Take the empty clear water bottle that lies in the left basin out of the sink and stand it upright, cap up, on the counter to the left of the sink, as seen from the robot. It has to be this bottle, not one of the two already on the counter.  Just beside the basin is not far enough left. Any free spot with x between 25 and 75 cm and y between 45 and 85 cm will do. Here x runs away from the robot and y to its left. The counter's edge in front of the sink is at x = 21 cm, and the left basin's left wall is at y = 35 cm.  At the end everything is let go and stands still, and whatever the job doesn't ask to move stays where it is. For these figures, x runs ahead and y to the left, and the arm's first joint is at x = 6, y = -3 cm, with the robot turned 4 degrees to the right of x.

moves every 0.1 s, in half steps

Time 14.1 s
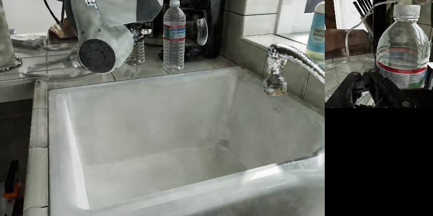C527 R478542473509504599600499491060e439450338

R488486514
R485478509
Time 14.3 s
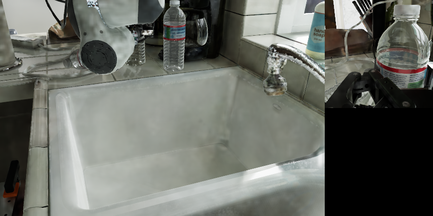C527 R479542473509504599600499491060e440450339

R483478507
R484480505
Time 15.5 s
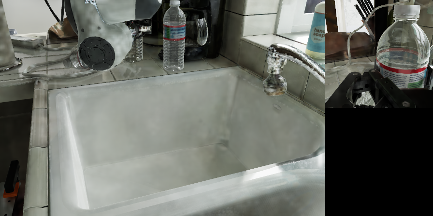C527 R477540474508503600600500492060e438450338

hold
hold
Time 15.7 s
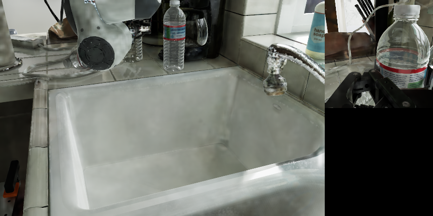C527 R476540474508503600600500492060e438450338

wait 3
R498508501
R498514501
R501516502
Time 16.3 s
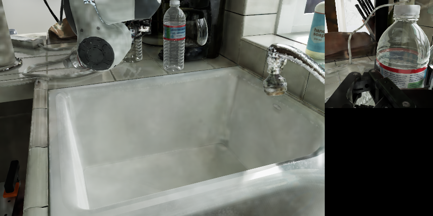C527 R476540474508503600600500492060e438449338

R501520502
R500524504
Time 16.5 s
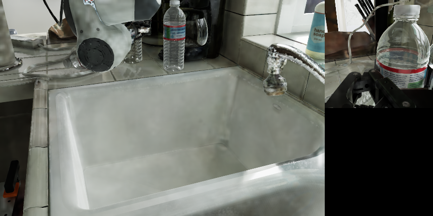C527 R476541473508503600600500492060e438449338

R501526506
R502530508
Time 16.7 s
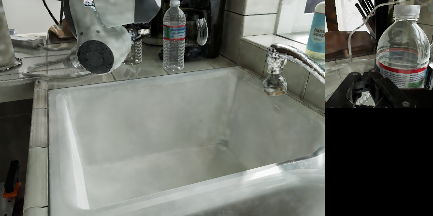C527 R476541473508503600600501492060e438450338

R502530508
R502530508
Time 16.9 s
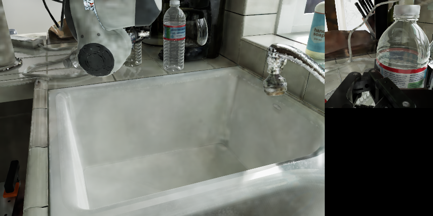C527 R476543473508503600600502492060e439450339

R502530508
R501530509
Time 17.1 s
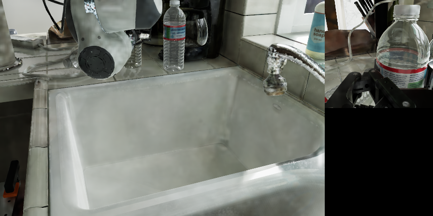C527 R476544473508503600600502492060e440451339

R501530509
R501530509499500494490
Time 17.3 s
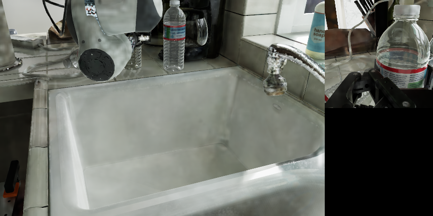C527 R476546473508503600600502492060e441451340

R502532508499500494490
R502532508499500494490
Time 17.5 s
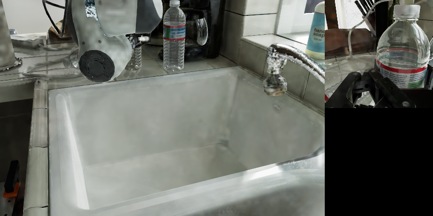C527 R476546473508503600600502492060e441451340

R502538508499500494490
R502544508
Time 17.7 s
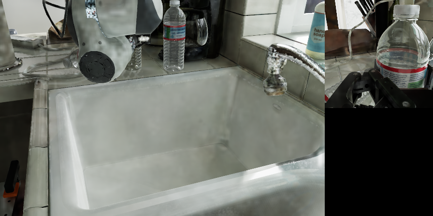C527 R476546473508502600600502492060e441451340

R500500500500500500490
hold
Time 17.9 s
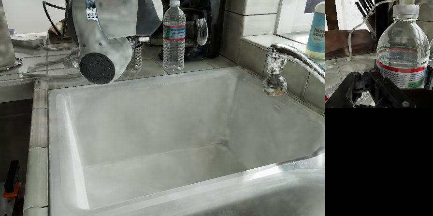C527 R476546473508502600600502492060e441452341

hold
hold
hold
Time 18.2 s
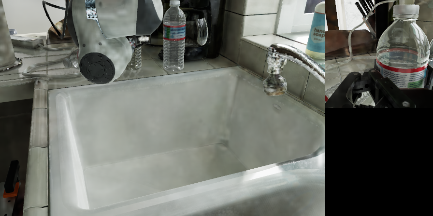C527 R476546473508502600600502492060e441451340

R500502500500500500528
R500502500500500500528
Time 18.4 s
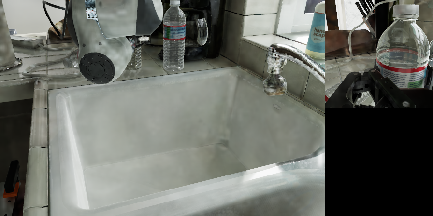C527 R476546473508502600600502492060e441451340

R500502500500500500528
R500502500500500500521
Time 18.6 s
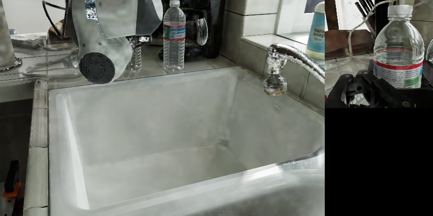C527 R476546473508502600600502492079e441451340

R500502500500500500512
hold
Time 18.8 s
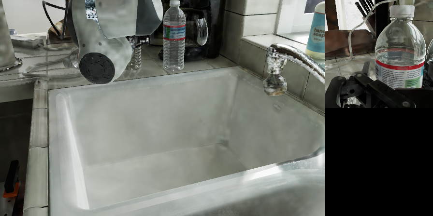C527 R476546473508502600600502492088e441451340

hold
hold
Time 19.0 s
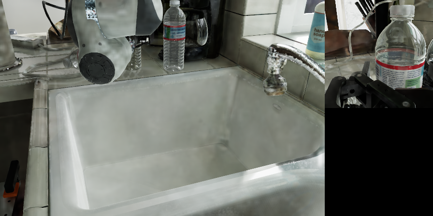C527 R476546473508502600600502492088e441451340

hold
hold
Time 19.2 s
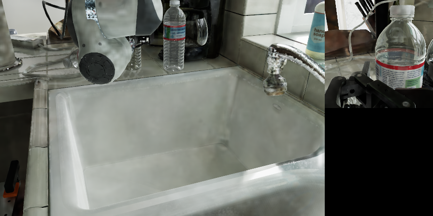C527 R476546473508502600600502492088e441451340

hold
hold
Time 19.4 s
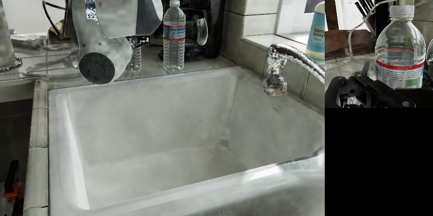C527 R476546473508502600600502492088e441451340

hold
R500500493
R500500484
R497498460
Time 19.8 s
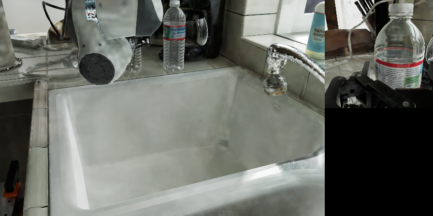C527 R476547472508502600600502492088e441451340

R495494436
R491482410
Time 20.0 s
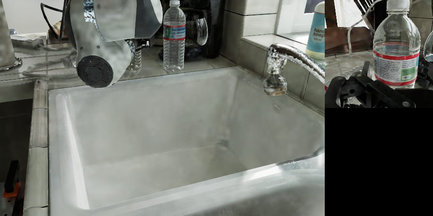C527 R476548468508503600600502491088e440450338

R487470392
R486460390
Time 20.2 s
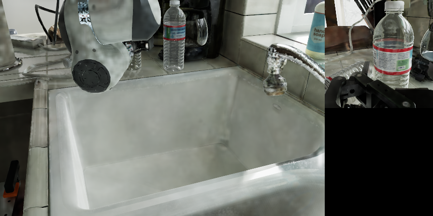C527 R476547461508504600600502491088e437448335

R486452394
R486452418
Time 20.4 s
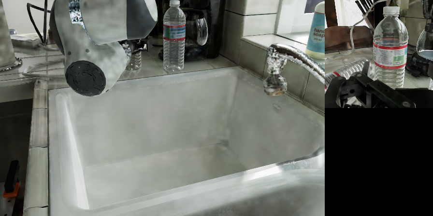C527 R476545455509504600600502491088e432446331

R488454437
R489464462
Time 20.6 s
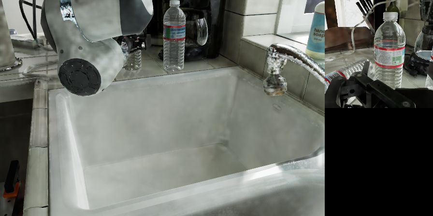C527 R475543450509504600600501491088e428445327

R494474478
R498482489
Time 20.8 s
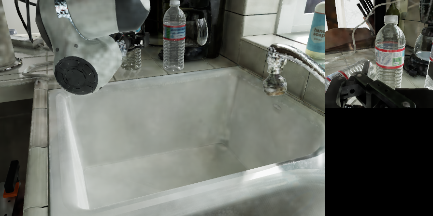C527 R474542449509504600600501491088e426444326

R499486494
R501488497
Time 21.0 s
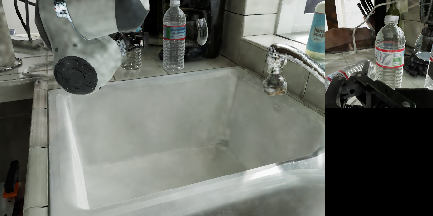C527 R474542449508504600600501491088e426444325

R501488497
R501490497
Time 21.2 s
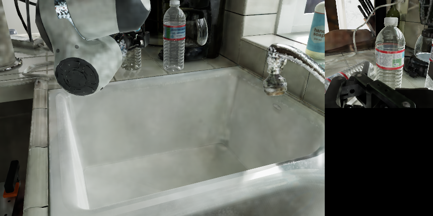C527 R474541448508503600600502492088e426444325

R499492498
R497496499
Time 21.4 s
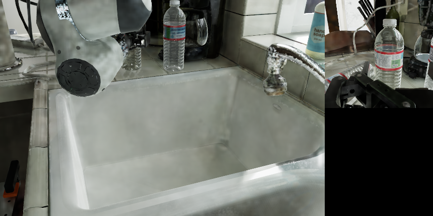C527 R475541448508502600600502492088e426444325

R496496500
R497498502
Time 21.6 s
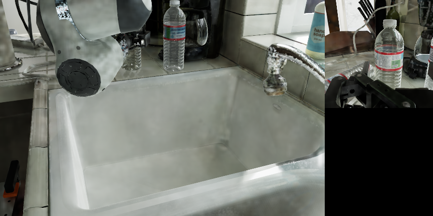C527 R475540448508502600600502492088e426444325

R497498502
hold
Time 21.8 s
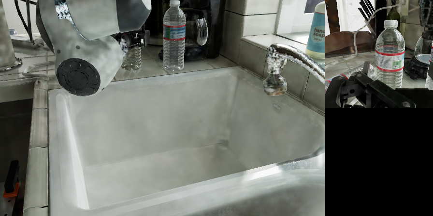C527 R474540448507501600600502493088e426444325

hold
hold
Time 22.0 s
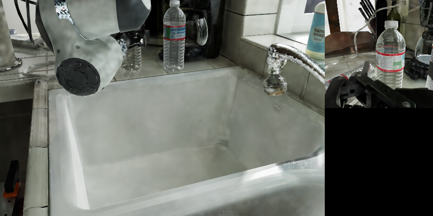C527 R474540448507501600600502493088e425444325

hold
hold
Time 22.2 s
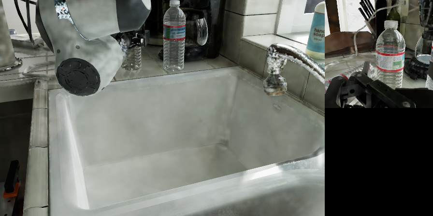C527 R474540448507501600600502493088e425444325

hold
hold
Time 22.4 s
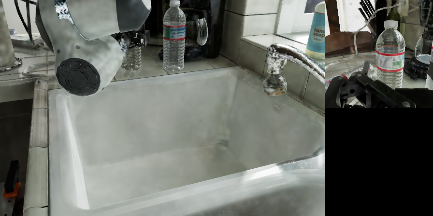C527 R474540448507501600600502493088e425444325

hold
hold
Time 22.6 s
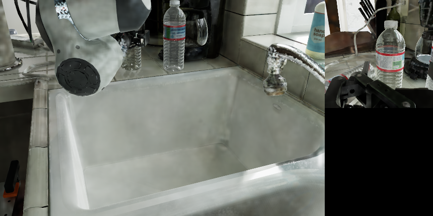C527 R474540448507501600600502493088e425444325

hold
hold
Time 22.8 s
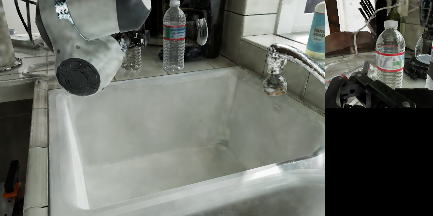C527 R474540448507501600600502493088e425444325

hold
hold
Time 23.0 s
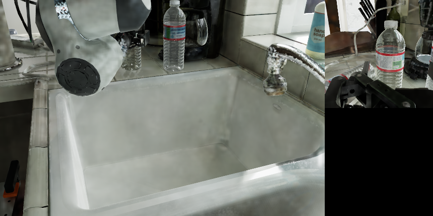C527 R474540448507501600600502493088e425444325

done
